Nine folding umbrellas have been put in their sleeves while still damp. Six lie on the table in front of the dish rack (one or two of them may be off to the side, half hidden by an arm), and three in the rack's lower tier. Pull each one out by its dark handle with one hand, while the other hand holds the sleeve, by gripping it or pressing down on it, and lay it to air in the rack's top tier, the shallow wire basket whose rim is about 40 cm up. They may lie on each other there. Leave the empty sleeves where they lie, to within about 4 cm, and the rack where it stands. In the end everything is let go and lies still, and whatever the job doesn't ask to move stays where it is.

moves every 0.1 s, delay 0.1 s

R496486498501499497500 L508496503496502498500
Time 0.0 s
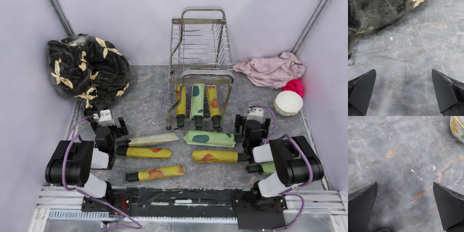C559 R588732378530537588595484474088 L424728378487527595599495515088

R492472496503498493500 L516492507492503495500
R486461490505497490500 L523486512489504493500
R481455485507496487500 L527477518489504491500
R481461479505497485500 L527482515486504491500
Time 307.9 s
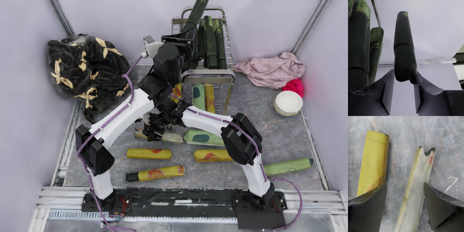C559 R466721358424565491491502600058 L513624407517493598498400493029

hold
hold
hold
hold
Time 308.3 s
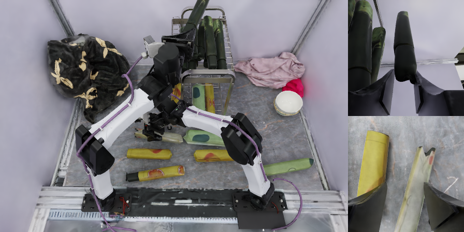C559 R466721358424565491491502600058 L513625407517494598499400494029

hold
L500500496498499503490
L501501492496497507490
L500505487493495514490
L499506483490493519490
L497510485490492524490
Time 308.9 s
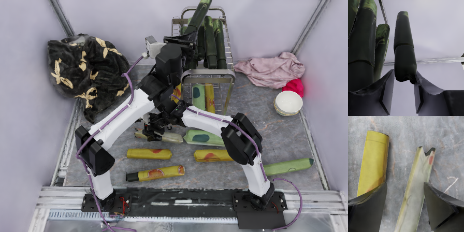C559 R466721358424565491491502600058 L515625404518499598506400498029

L495518490489491528490
L496529499491492532490
L499541506491494536490
L500549510491496539490
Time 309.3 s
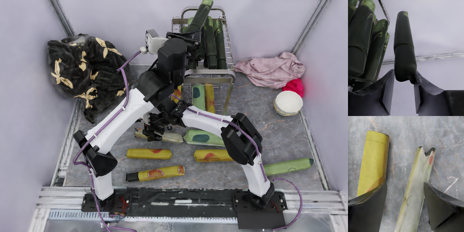C559 R466721358424565491491502600058 L515620397516505599523403502029

L501546509492498539490
L502538506496498538490
L503539503497498539490
L505541503498497541490
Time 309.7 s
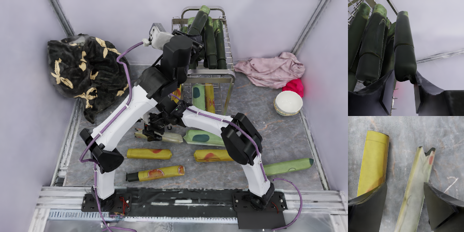C559 R466721358424565491491502600058 L515624398514510599548412502029

L508543502499496542490
L510544503499496542490
L511544503500497542490
L514542503500497541490
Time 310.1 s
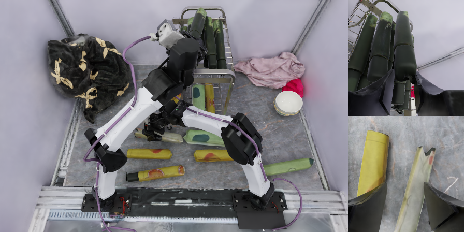C559 R466721358424565491491502600058 L516626397508509599571429500029

L516539503500498539490
L514537504499498533490
L513537504498497532490
L513537504498497532490
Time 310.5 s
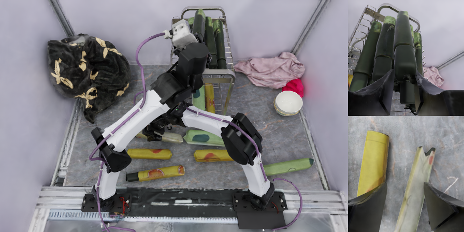C559 R466721358424565491491502600058 L519627396505505600586449498029

L513537504497497531490
L514536503497497530490
L514532503498498528490
L512528502497499522490
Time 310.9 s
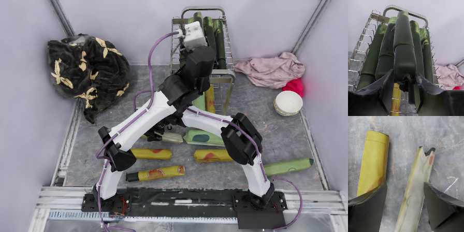C559 R466721358424565491491502600058 L520631396501504600595468501029

L510526502497499517490
L509525502496499512490
L508525503496499510490
L507525503496499509490
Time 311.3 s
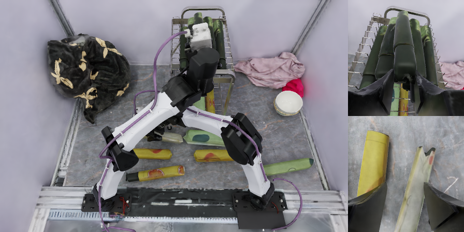C559 R466721358424565491491502600058 L521631396500503600597477500029

L507525503496499508490
L507524503496500508490
L506523503496500507490
L505522502496500507490
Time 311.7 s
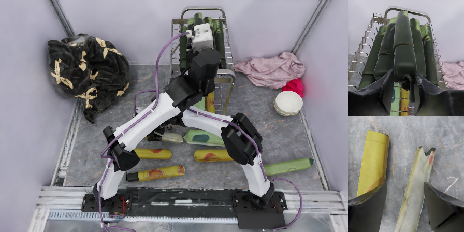C559 R466721358424565491491502600058 L522632396500503600598479501029

L504520502496500506490
L504518502496501505490
L503514501497501504490
L503512501497502504490
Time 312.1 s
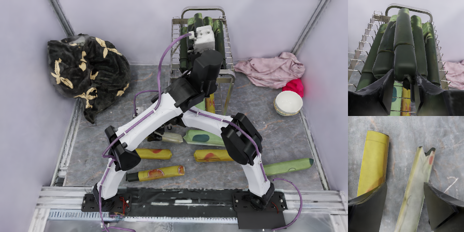C559 R466721358424565491491502600058 L522634396498504600598481502029

L502512501497502504490
L502511501497501503490
L502510501497501503490
L502508500498501503490
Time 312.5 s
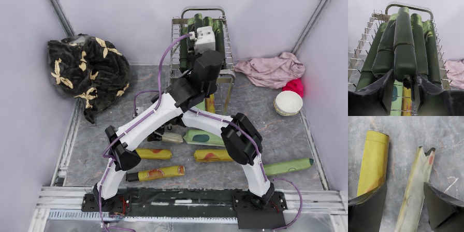C559 R466721358424565491491502600058 L523635396499505600598482502029

L502507500
L502504500
L501503501
L501502501
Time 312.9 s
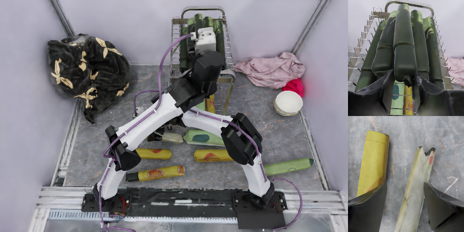C559 R466721358424565491491502600058 L523636396499506600599484502029

L501502501
L501502500
hold
hold
hold
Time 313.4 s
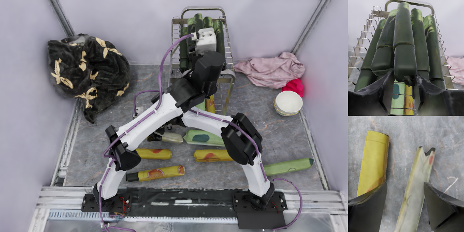C559 R466721358424565491491502600058 L523637396499507600599485502029

L500498500
L500498500
L500498500
L500498500500500499517
L500498500500500499517
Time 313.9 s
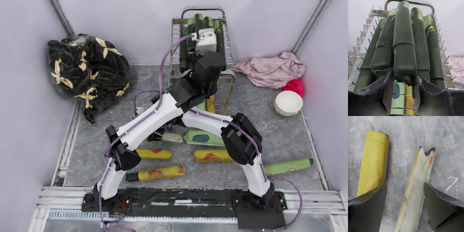C559 R466721358424565491491502600058 L523637396499507600599485502029

L499496500501500498515
L495496500
L494497500501497499500
L494497500501497499500
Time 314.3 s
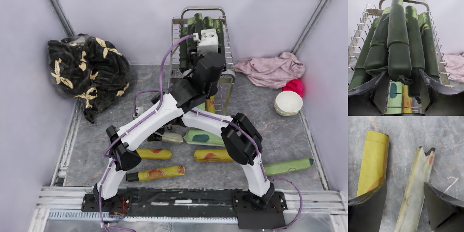C559 R466721358424565491491502600058 L525638396503507600599485498045

L494497500500497499500
R509497491502504500500 L492482496506497497500
R518494481504507499500 L490467493511497494500
R517493483504508499500 L490466493511497494500
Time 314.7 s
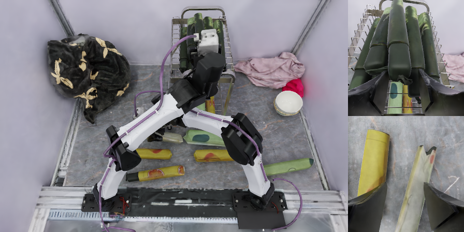C559 R468722356425566492492503600058 L525637396503506600599486498045

R519485492505509502500 L487459485512496492500
R522484502506510504500 L486451477514496490500
R537494503504512503500 L484442468516497488500
R530497504503511502500 L484443468515497487500
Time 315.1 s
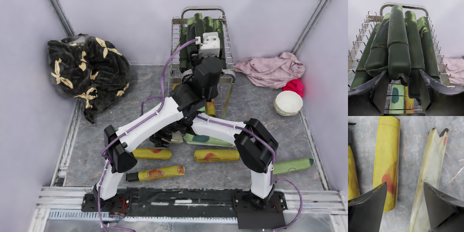C559 R477720350425567497497501600058 L526637395503500600599488497045

R529498515503511503500 L483440463514497487500
R528499522503510503500 L480438460514497486500
R522503519502508502500 L478438466513497485500
R513501514501505502500 L475438472511497484500
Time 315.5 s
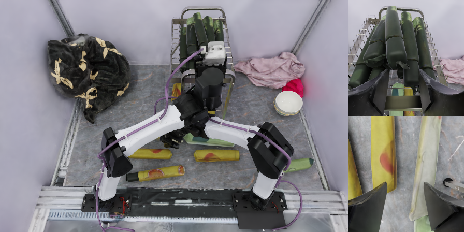C559 R488720351425566504506501600058 L529636388505494600599491495045

R514500512501504503500 L468437475511495484500
R511500508501502503500 L463444482510493486500
R518504510500503502500 L456453472506491485512
R520504516501503503500 L450458463502490482512
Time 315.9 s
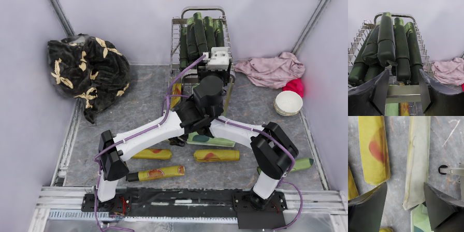C559 R493722354426566507512502599058 L530632382507489599599489492047

R513503512501502503500 L453459466501490482508
R513504511 L450458465500490480500
R505500507502499503500 L445469471496487477500
R501499504503498503500 L439485472492485477500
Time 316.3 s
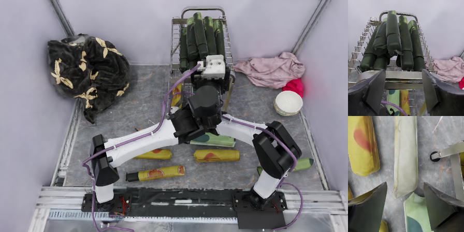C559 R499724358426566510517504599058 L526630372505490599599485494057

R498498502502498502500 L441491475490485478500
R498498502503498502500 L440498477489484478500
R498497502503498502500 L441504478488483479500
R498497503503498502500 L444504480490483481500
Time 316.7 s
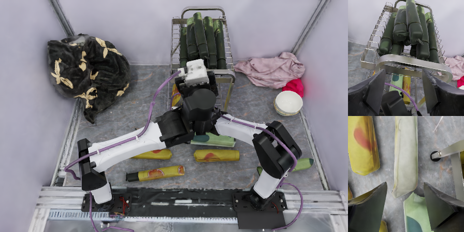C559 R499724358425566509516504599058 L516635367496502600596473505057

R499498502 L442503480491483481500
R499498502 L443510482492483483500
L448515484493485487500
L450520486493486489500
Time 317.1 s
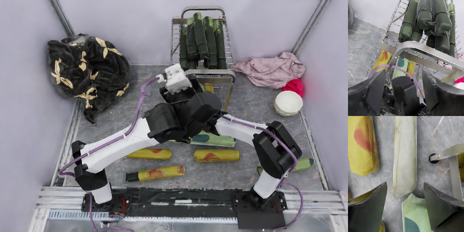C559 R499723359424565509514502599058 L505641361487518597591462519057

L452518487493488487500
L454516488493489485500
L453517489493489485500
L451512490493488483500
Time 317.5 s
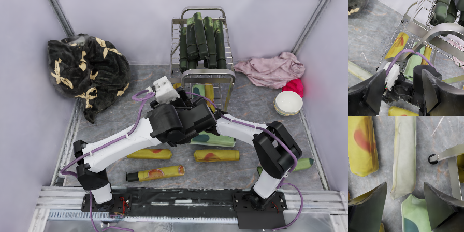C559 R499723359424564510514502599058 L497656357480533592587463532057

L453507490494488481500
L456507490494488481500
L459510490494489482500
L464510490494489484500
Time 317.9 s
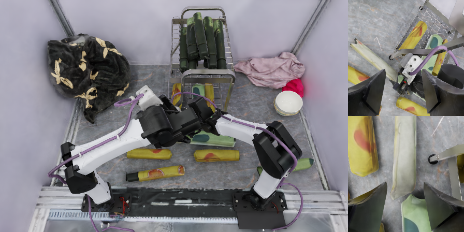C559 R499723359424564510514502599058 L485666353476548584579460546057

L468511490494489484500
L471512489493489484500
L473511490494489486500
L474512490494489485500
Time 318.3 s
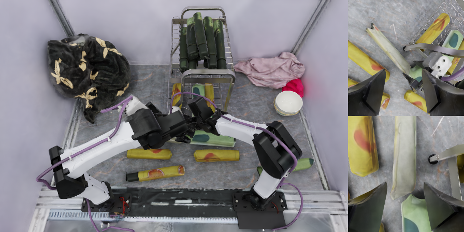C559 R499723359424564510514502599058 L476677348473563573571462559057

L475513490494488485500
L478511492495490487500
L481511493495489486500
L483514494494489485500
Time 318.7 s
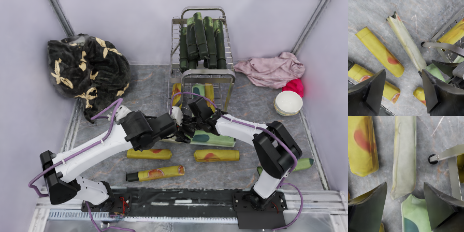C559 R499723359424564510514502599058 L469687342470575559562468572057

L485510496496490486500
L486512495495490486500
L488514494495489486500
L490511497497491488500
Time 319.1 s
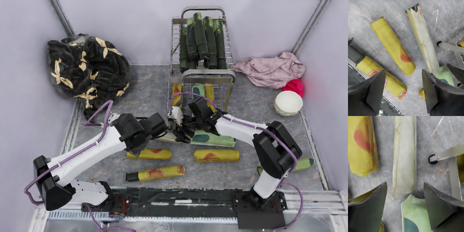C559 R499723359424564510514502599058 L463696338471585544551474582057

L490514495496490488500
L491515495495489487500
L492512497497490488500
L492514495497490488500
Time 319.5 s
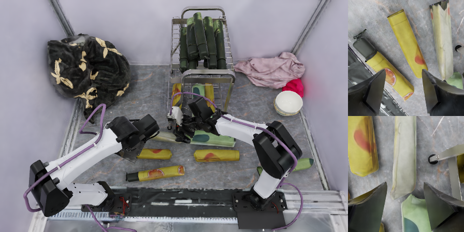C559 R499723359424564510514502599058 L458706333474592528540484590057

L495516494496490488500
L495513496498491490500
L496512498498491491500
L498509500500492491500
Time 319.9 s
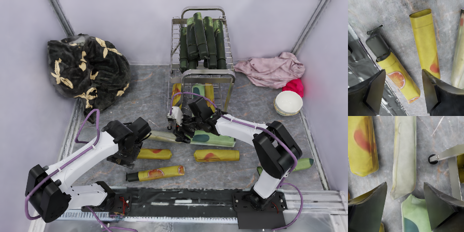C559 R499723359424564510514502599058 L455715327479597513530494595057

L497509501500492492500
L496507502501493493500
L498501506504495494500
L499500507505497495500
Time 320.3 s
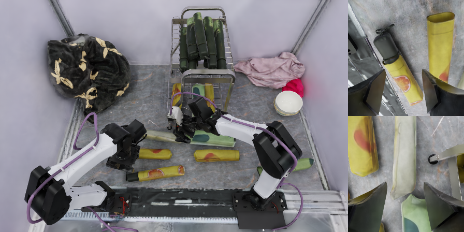C559 R499723359424564510514502599058 L454721323483599502521502598057

L499498508506497496500
L498499509506498497500
L497499509505497497500
L497499509505498497500
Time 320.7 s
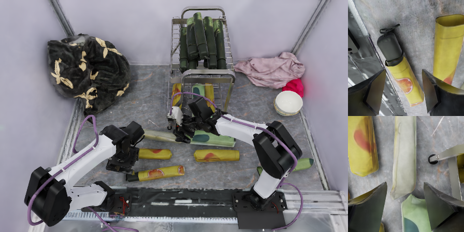C559 R499723359424564510514502599058 L454723321487599498518504598057

L496499509505498497500
L497498509506499498500
L497495510507500499500
L498493512508501499500
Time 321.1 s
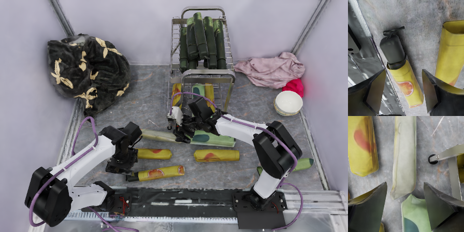C559 R499723359424564510514502599058 L453725320489599494514508599057

L498492513509501500500
L498492513509501500500
L497492513509501500500
L497493512508501501500
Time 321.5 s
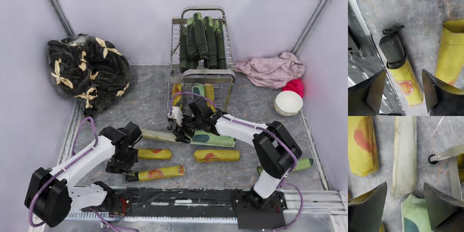C559 R499723359424564510514502599058 L453725320490599495514506599057

L497495510506501501500
L497497507504501502500
L499497506
L500497504
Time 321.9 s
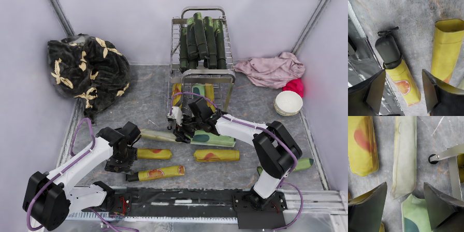C559 R499723359424564510514502599058 L452724322489599500515502599057

L501497503
L502497503
L502497502
L502498501
